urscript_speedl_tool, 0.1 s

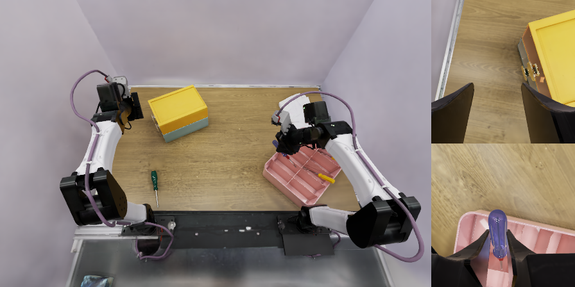R 250 685 380, -54 78 33, 53 0 85, 19. L -345 647 522, -16 59 80, 98 0 19, 60. Camera 854, 0 87 50, 100 0 0

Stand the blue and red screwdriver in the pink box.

speedl(in_tool([-0.099, 0.005, 0.059, 0.00, 0.00, 0.00]), a=5) # right
rq_move(255) # right
speedl(in_tool([0.000, 0.000, 0.000, 0.00, 0.00, 0.00]), a=5) # left
rq_move(78) # left
